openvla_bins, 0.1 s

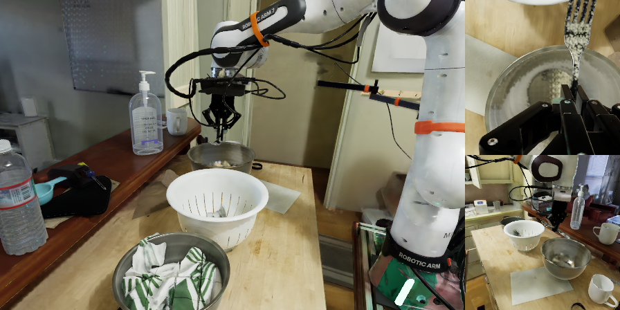R -41 -62 889, -8 95 29, -99 -12 11, 10. Camera 511, 5 -92 -38

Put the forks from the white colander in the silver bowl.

127 125 139 129 128 128 1
